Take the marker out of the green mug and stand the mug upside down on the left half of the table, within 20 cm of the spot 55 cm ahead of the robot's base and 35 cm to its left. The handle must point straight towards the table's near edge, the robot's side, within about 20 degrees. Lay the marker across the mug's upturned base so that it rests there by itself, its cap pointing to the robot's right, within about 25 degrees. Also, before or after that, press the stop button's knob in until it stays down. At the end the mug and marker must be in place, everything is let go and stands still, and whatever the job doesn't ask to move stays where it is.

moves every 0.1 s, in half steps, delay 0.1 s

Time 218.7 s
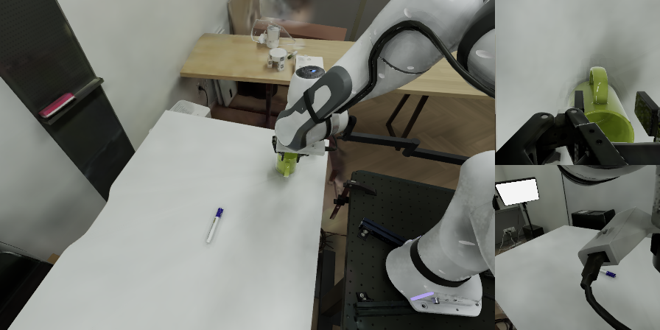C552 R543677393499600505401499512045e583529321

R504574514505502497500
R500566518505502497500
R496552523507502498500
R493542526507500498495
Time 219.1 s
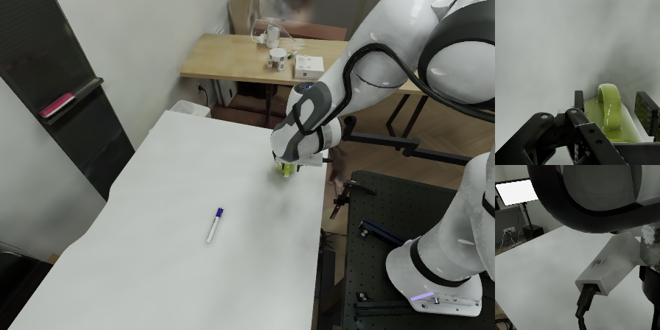C552 R545687391501600504401501514045e576533324

R493536523506500500495
R492532522506500500500
R493528520507500501500
R494528522507500501500
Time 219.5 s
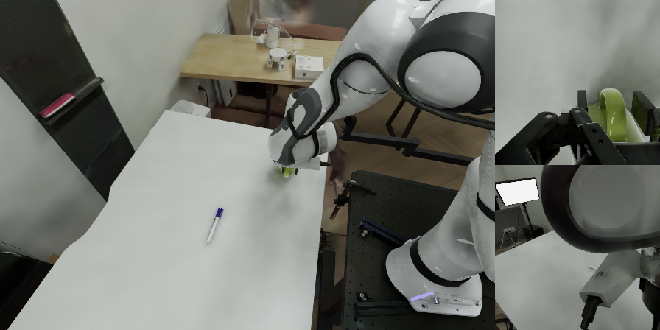C552 R544692392502600504401501514040e573536326

R493528520507500501500
R494526519
R494520519
R494514519
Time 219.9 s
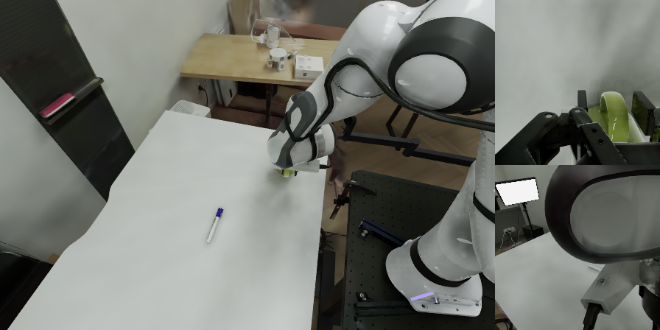C552 R544694392501600505401501515040e572538328

R494508519
R494506519
R495506514
R498506509
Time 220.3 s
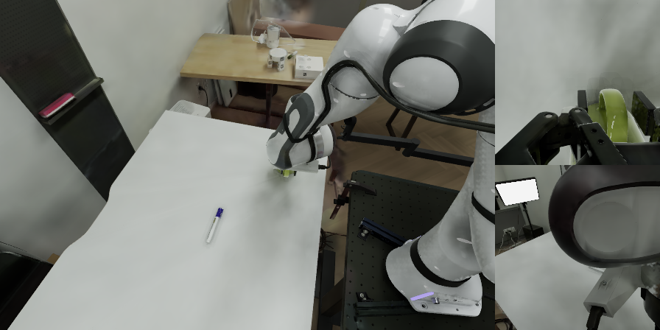C552 R544695394501600506401500514040e571539329

R499504504
hold
hold
hold
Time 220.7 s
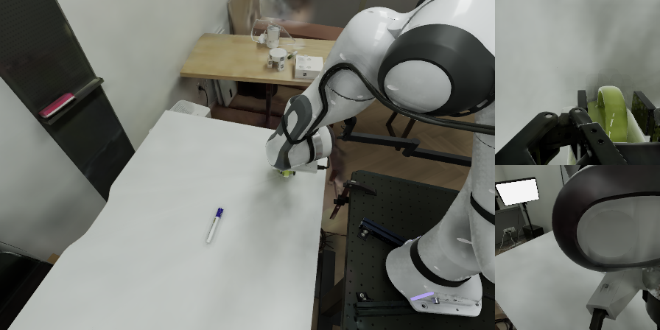C552 R544696395501600507401500514040e570540329

hold
R501498498499500502460
R501498498499500502460
R501498498500500500462
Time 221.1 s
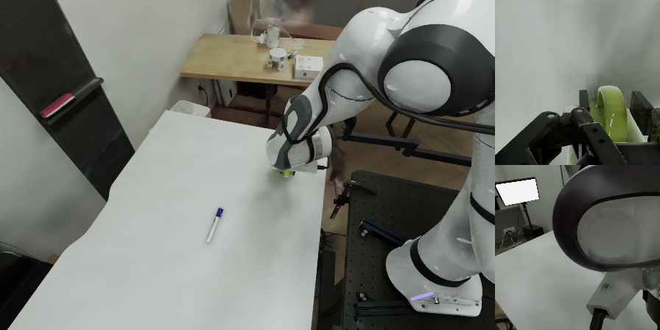C552 R544696395501600507401500514033e570540329

R498496499500500500472
R498496499500498500482
R498496499500498500482
R498496499500498500482
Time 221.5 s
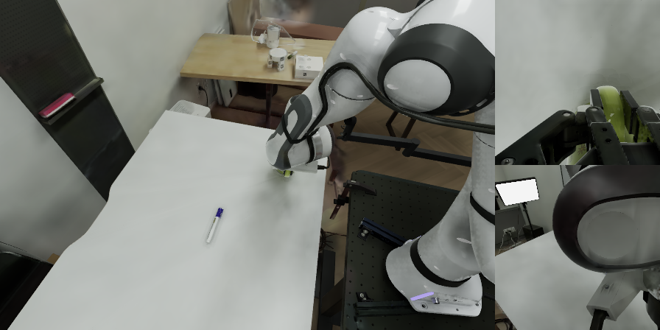C552 R544696395501600507401500514018e570540330

R498496499
R498496499
R498496499
R498496499
R498496499
R498496499
R498496499
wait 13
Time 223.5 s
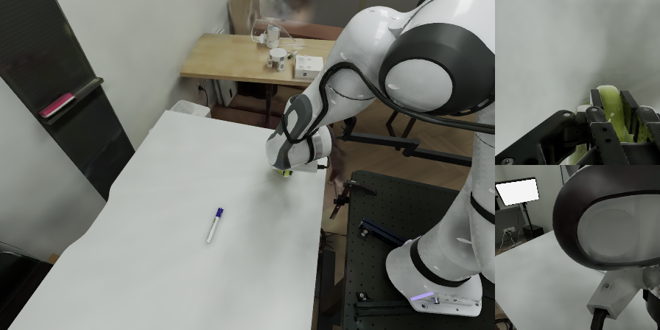C552 R543696395501600507401500513018e570540329

hold
R498464493494494498490
R493430486490486496490
R483420477481474497490
R474422469477464499490
R469440465474456499490
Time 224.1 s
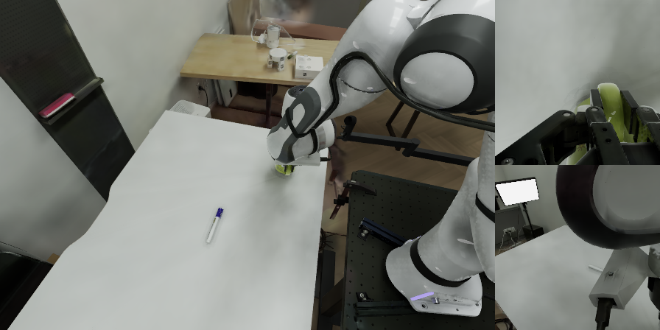C552 R543689393504600502400503505018e574536326

R471456469473452498490
R469468475474450496490
R469474481473448495490
R466476481474448493490
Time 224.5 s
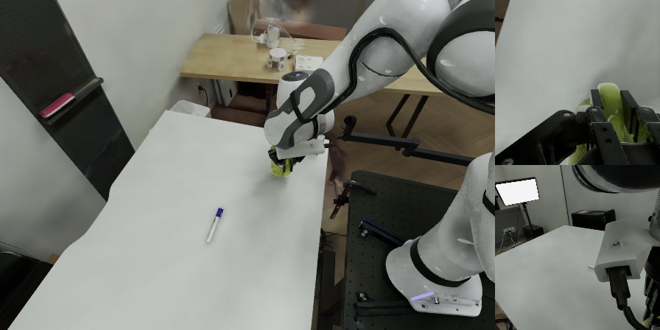C552 R541682387506599490402505482018e579532324

R463478481474446493490
R460478481473446492490
R460482481474446490490
R460486481474448488490
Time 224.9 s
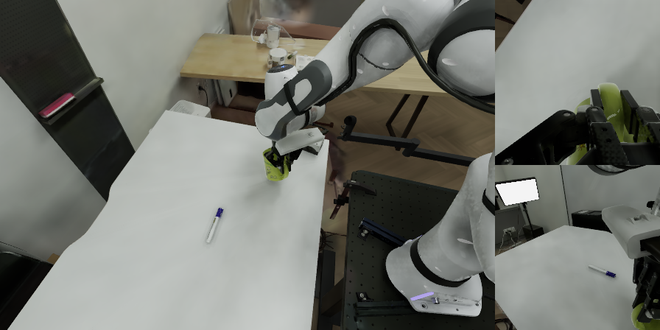C552 R538677382515597480410505458018e579532325

R459492483475448486490
R459498483476448485490
R458502484476446482490
R459504483477446480490
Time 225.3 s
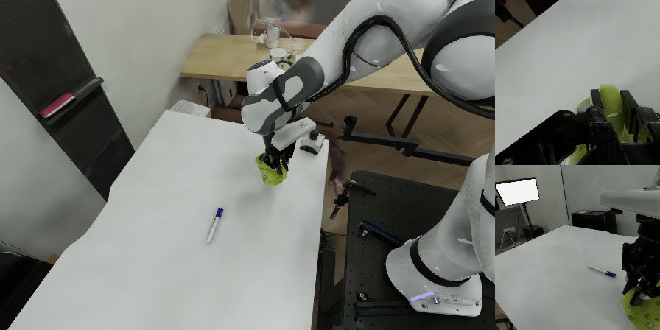C552 R535672377527593474423504436018e577533325

R458506482479446479490
R458508482480446477490
R455508479481446476490
R455510479483446474490
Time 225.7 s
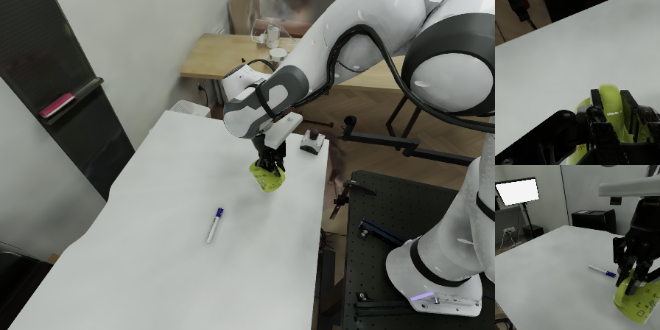C552 R533670374543587475442505419018e572537325

R454510476483446474490
R454512476484446473490
R456512475485446471490
R454512473487448470490
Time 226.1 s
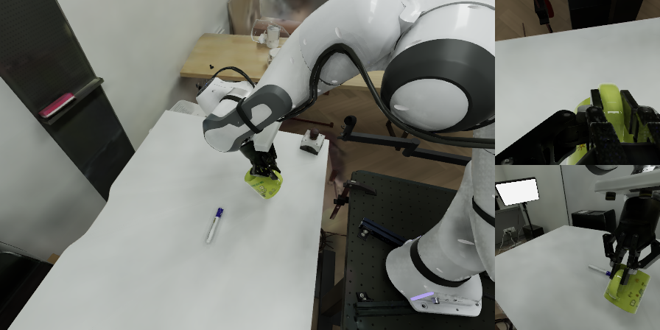C552 R529668370559579483465506407018e565541323

R454514473488448471490
R456516472489448470490
R456516472492448469490
R457518470494448468490
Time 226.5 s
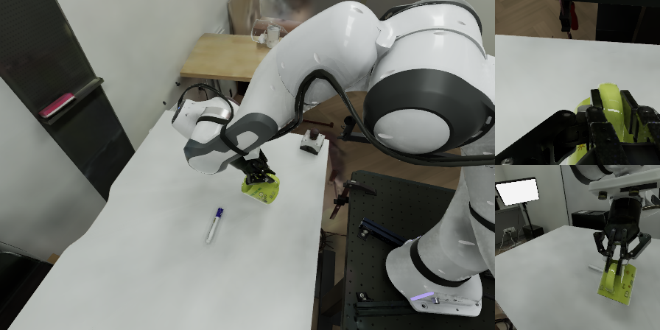C552 R526667367571570498490507401018e559546319

R458518469494448468490
R459520467496448468490
R459522467496448468490
R461524466499448467490
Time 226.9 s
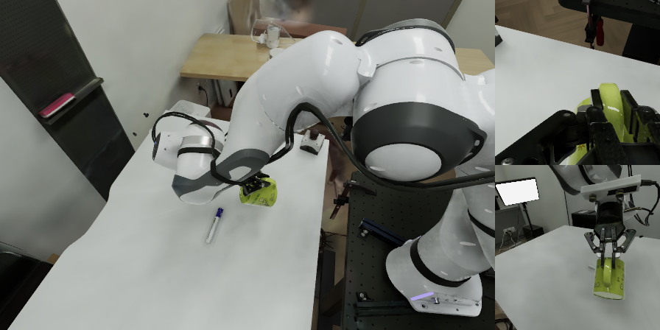C552 R521666363579558520519508402018e553551313

R461524466501448466490
R462526464502450467490
R463528463505450467490
R463530463506450468490
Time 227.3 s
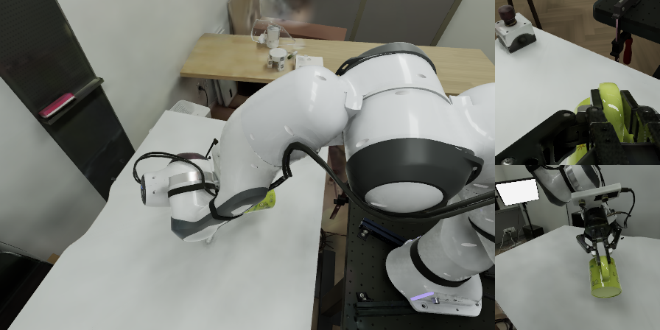C552 R518666360578547540541508409018e550555307

R465532461509450468490
R468534461509450468490
R472534459512452468490
R476536461513452469490
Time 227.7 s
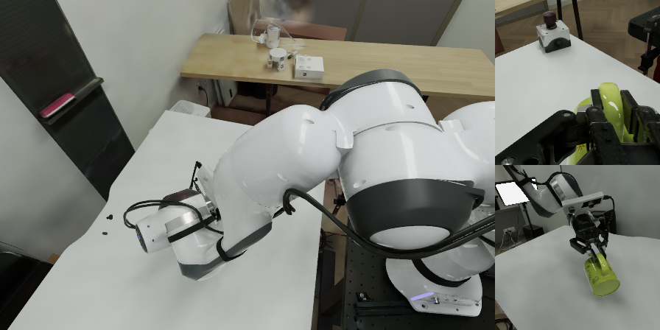C552 R512668356570535562564509423018e547559299

R479536460515452471490
R480538462515452471490
R482540460517452472490
R485550463515456473490
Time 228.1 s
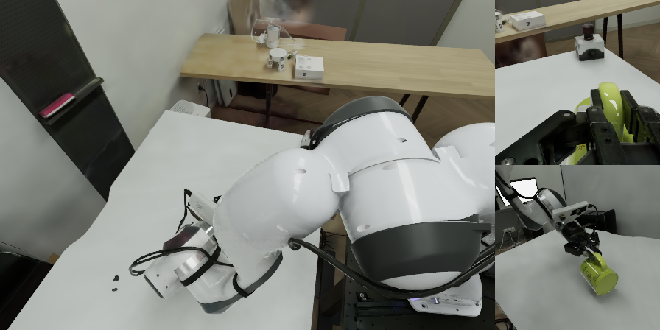C552 R508669352556521580581507442018e545563290

R488558465514464478490
R492562472510472482490
R497556479506480487490
R502554486504490490490
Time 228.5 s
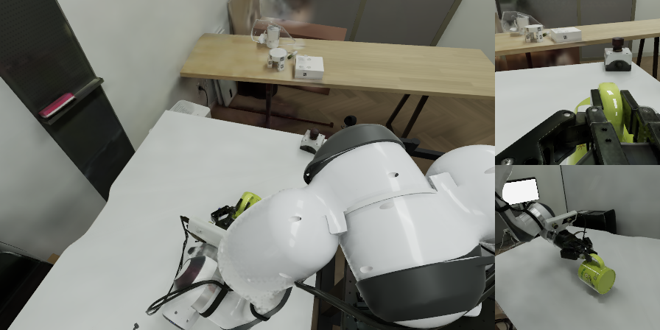C552 R505673349541510591591503459018e545568284

R505552488501494493490
R506552490
R505554488
R503556487
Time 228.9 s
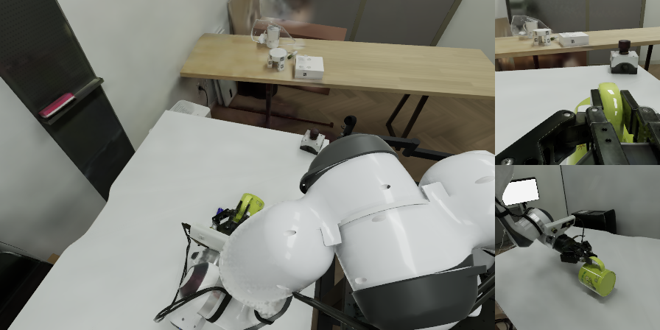C552 R505675349538507592592502462018e544570283

R502558486
R499554486
R499550486
R500546484
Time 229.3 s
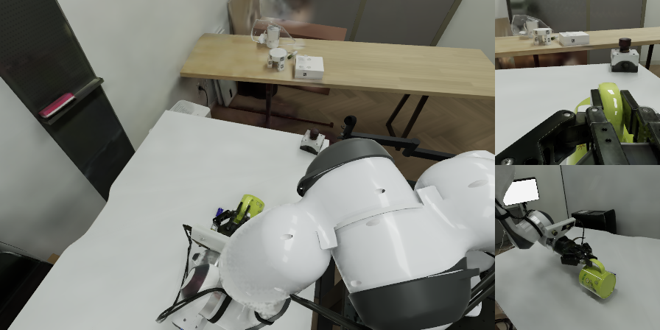C552 R505677349538507592592502462018e543572282

R502542486
R502542486
R503538487
R505528491
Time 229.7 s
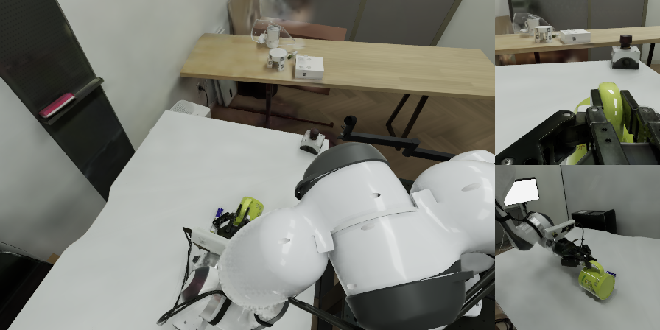C552 R505680348537507593593501463018e543573282

R504516495
R504516495
R504516495
R504516495496502499514
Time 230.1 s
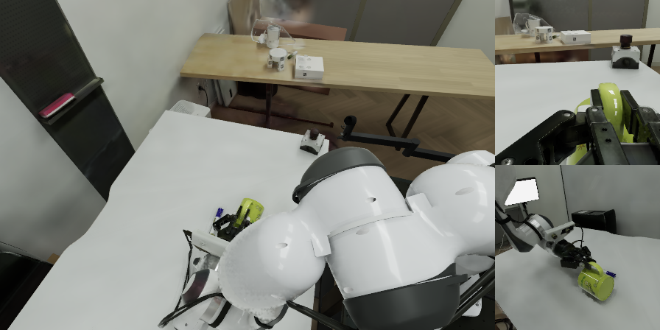C552 R505681348537506593593500463018e542575282

R504516495496502499510
R504516495496502499510
R503514497
R503508500
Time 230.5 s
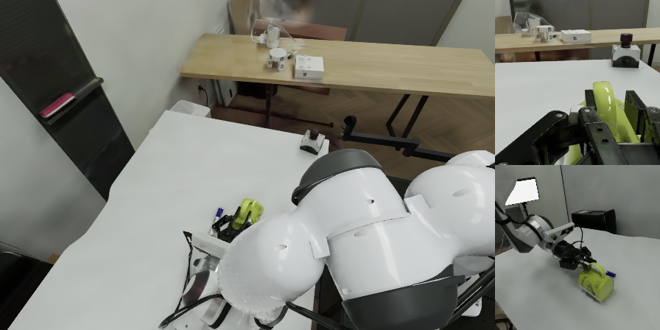C552 R505682347537506593593500463028e542576282

R504504501
R504500501
hold
R503496500
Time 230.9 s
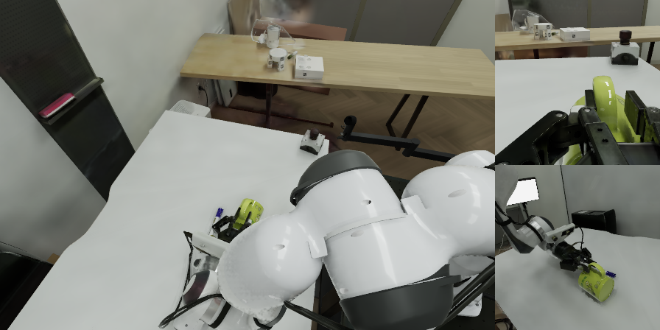C552 R505683347538507592593500462028e542577282

R501496498
R501496498
R501496498483500507500
R502498501468500512500
R505494504456500517500
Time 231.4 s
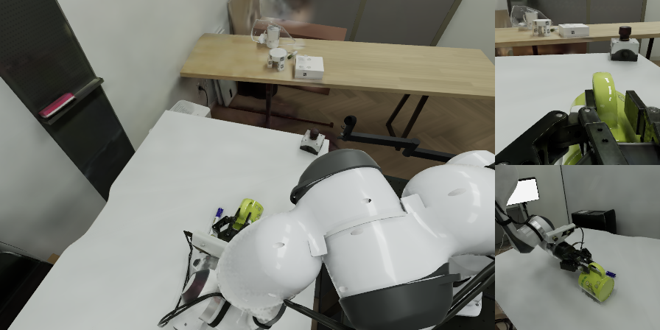C552 R504685347538511592593500462028e542575283

R512484505450502520500
R519482506448502521500
R523484504446500522500
R526486501446498519500
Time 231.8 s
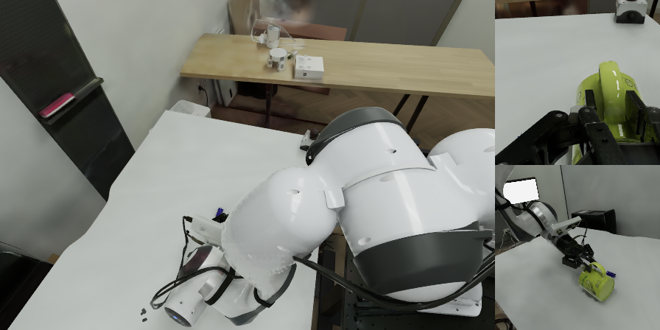C552 R502685348535539585592501461028e547561291

R528488498446498519500
R530488497447498518500
R531488495449498519500
R529490494449498519500
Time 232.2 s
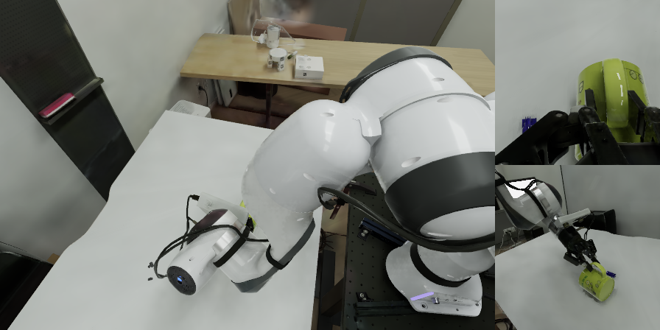C552 R502685349530561573592501461028e554549299

R529492494449498519500
R528492492447498518500
R527492494447498518500
R525492493449498519500
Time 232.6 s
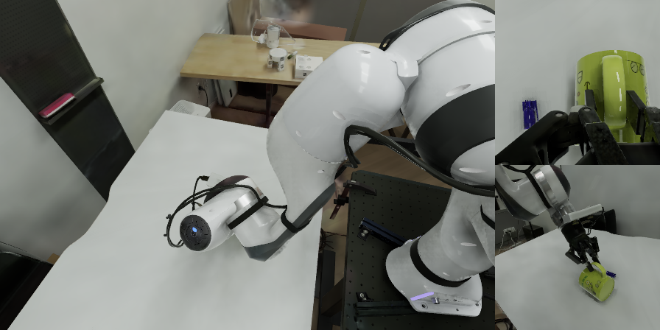C552 R502686349522581554592501461028e562540308

R525492493449498519500
R524494491449496519500
R525494490450496518500
R524496491452496519500
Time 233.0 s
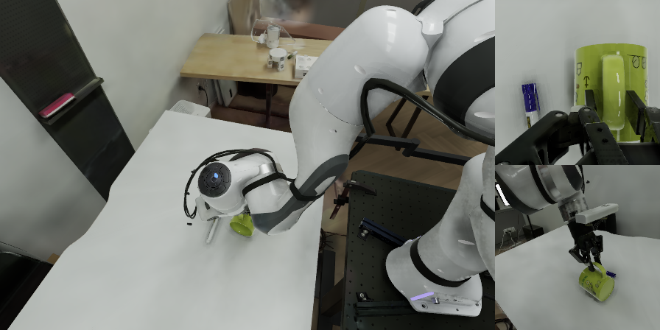C552 R503685349513595530592501460028e570535316

R522496490452496519500
R520498489450496520500
R519498490450496520500
R518498492450494520500
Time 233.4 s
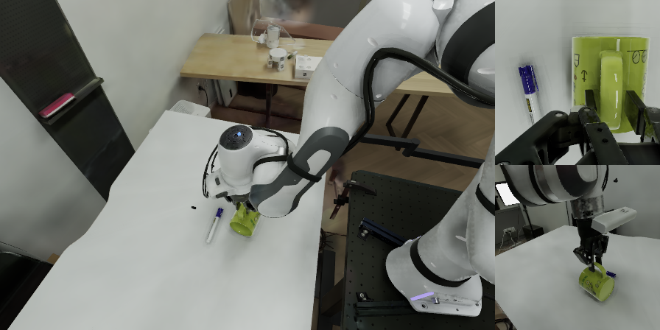C552 R503685349502600504591500460028e576534324

R516500490453494520500
R514504491452494522500
R512510486449494519500
R510512482447494518500
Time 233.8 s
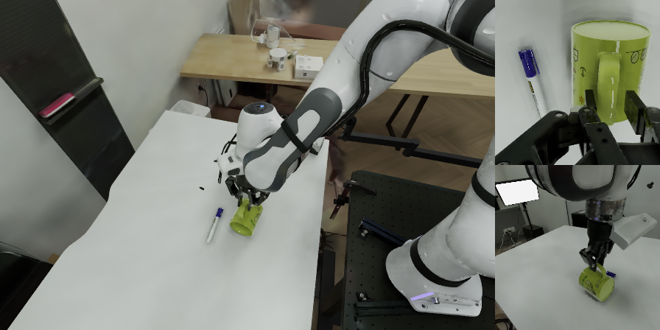C552 R505683351490598481591502460028e584534334

R503512481445494518500
R496510480442494521500
R492510482441496522500
R489508482441496522500
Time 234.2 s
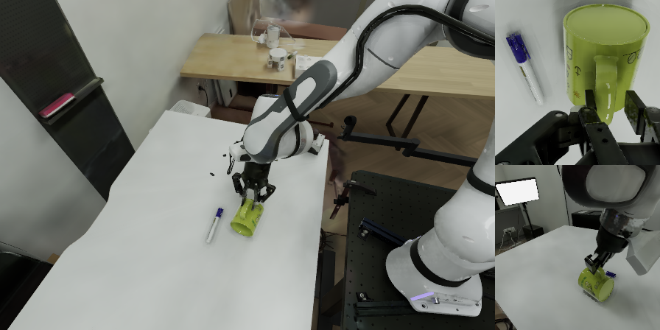C552 R507683350481589458592501460028e591538346

R488508484441496522500
R486506483442496524500
R485504484445496524500
R486502483448496523500
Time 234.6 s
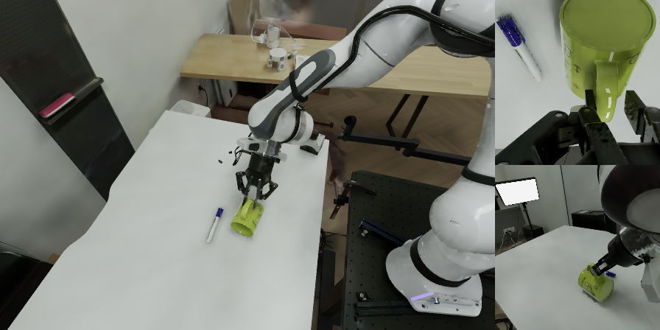C552 R507683351473573438592500460028e597546358

R486502483449496522500
R486502483455496519500
R488502484459496517500
R489502485463496515500
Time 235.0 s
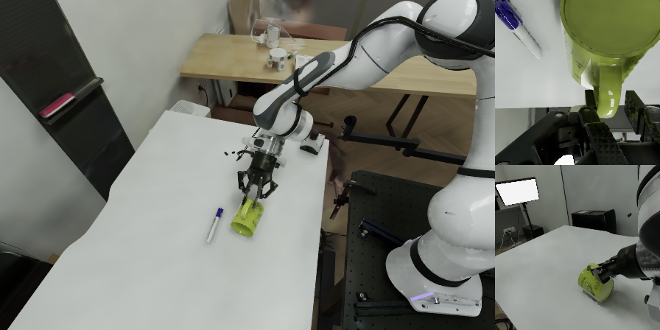C552 R507683350467556424592500460028e602557368

R493502486467496514500
R496502486471496512500
R499504486475496510500
R502504486483496507500
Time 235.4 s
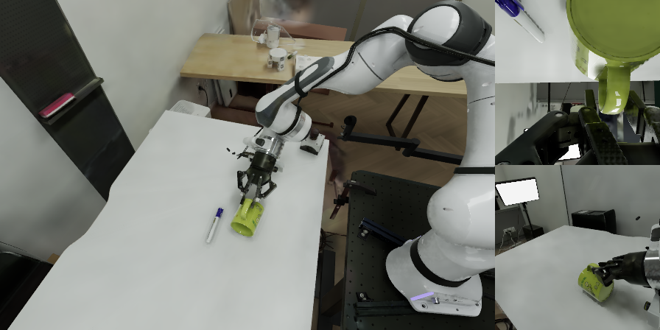C552 R505682351464544418591500460028e604564373

R503506484488494505500
R506504484490494502500
R506504484492494501500
R506504484492494501500
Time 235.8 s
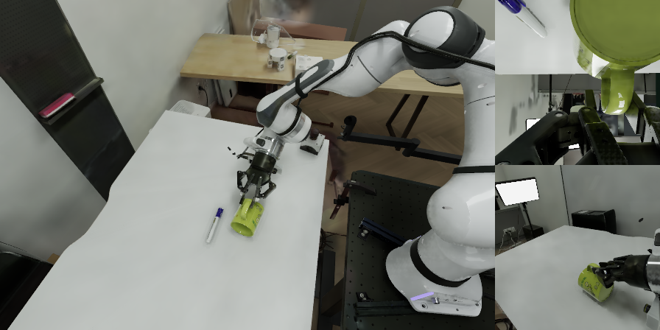C552 R505682351462540416591501459028e605567374

R506506487494494500500
R505510491
R504510495
R501506498
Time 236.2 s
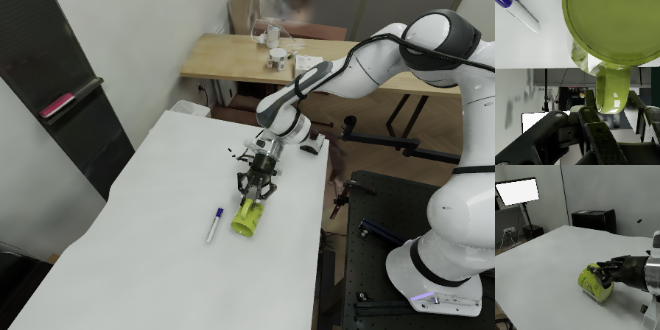C552 R506682349464537414592500461028e604569375

hold
hold
hold
hold
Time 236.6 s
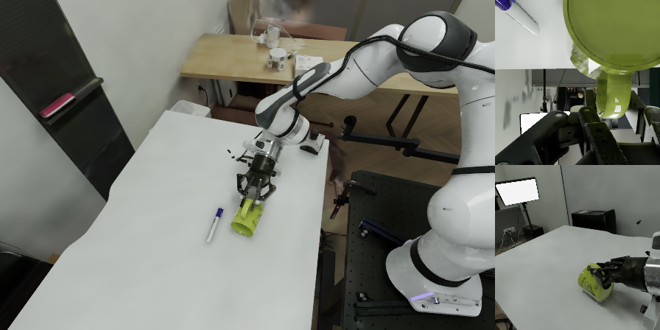C552 R505683349464537414592500462028e603569375

hold
hold
R503498500501500498472
R503498500501500498472
R503498500501500498475
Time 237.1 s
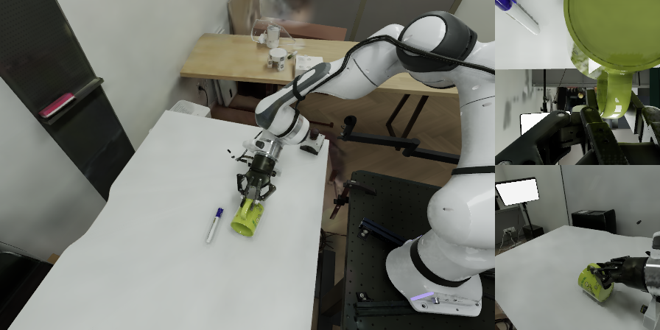C552 R505683349464537414592500462022e603569375

R503498500501500498482
R503498500501500498482
R503498500501500498482
hold
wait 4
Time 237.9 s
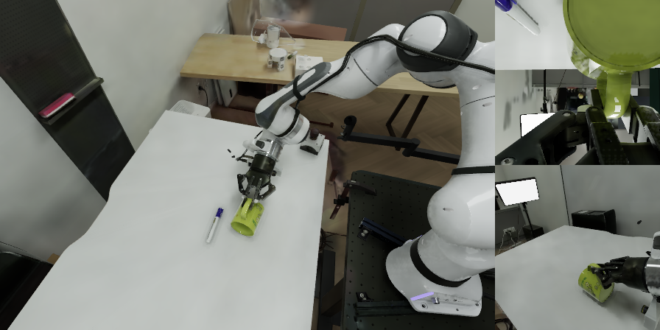C552 R505683349464537414592500462018e603569375

hold
R493464486507494498490
R486430477513488498490
R473428461522476496490
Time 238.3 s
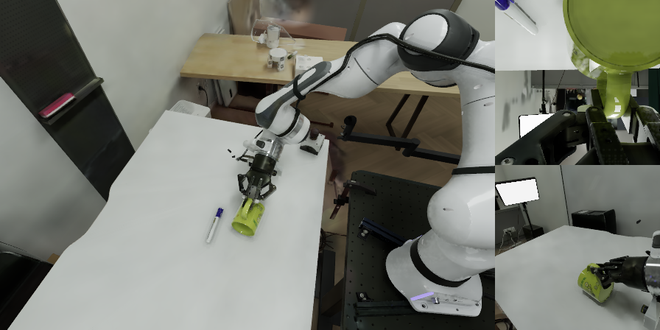C552 R506682348465538414593500463018e603567374

R465436449532468494490
R463458439538460490490
R460476436540458490490
R458488439542460491490
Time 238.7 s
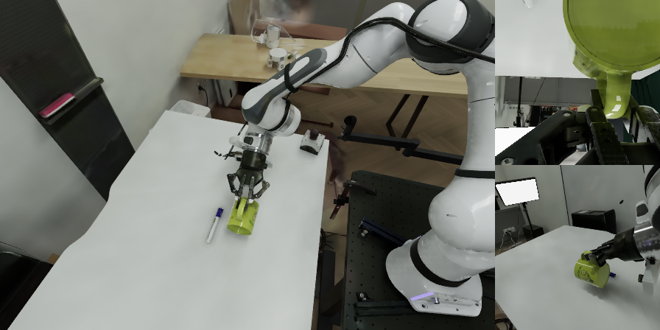C552 R501673341480550416598503478018e597557367

R455494445542462494490
R453498451541464499490
R452498455541464501490
R449500458541464504490
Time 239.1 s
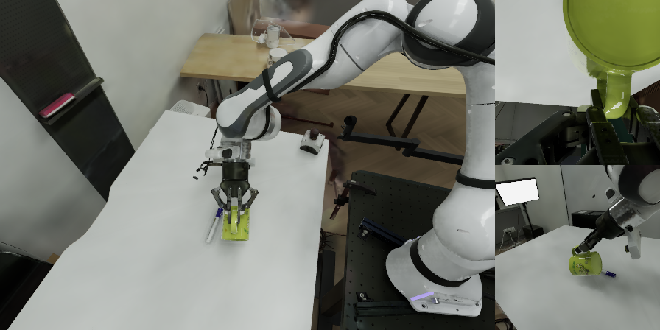C552 R496672330500567426600502501018e586551357

R446502458540464506490
R443504459540464509490
R440506459539464510490
R440510459539464513490
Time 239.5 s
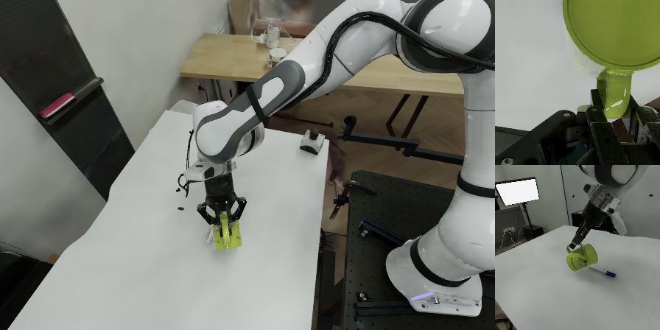C552 R491672321512580441597502522018e578547348

R439512460538464514490
R438514462538466517490
R438516462537466519490
R436518460537464522490
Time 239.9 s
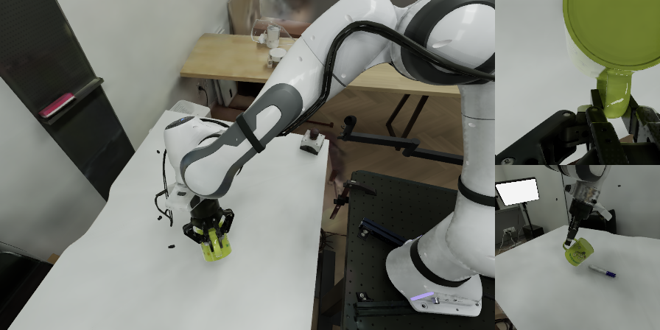C552 R485673313517590460591502542018e572545340

R436518458536464523490
R435520456534464525490
R436522455532464528490
R436524455530464529490
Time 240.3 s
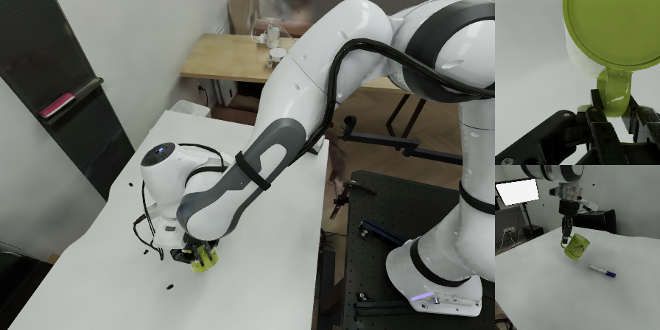C552 R478676305514597480580501560018e566544331

R439528452529464531490
R440532450528464532490
R441534446525464532490
R444538443522464535490
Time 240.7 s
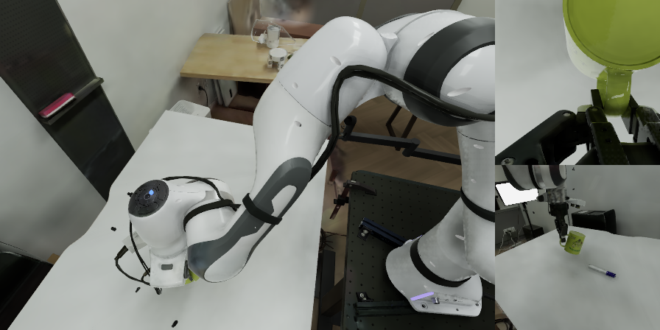C552 R470679297503600497565500576018e562545323

R443542440519462536490
R445546439517462536490
R445552436514462536490
R446558434512462535490
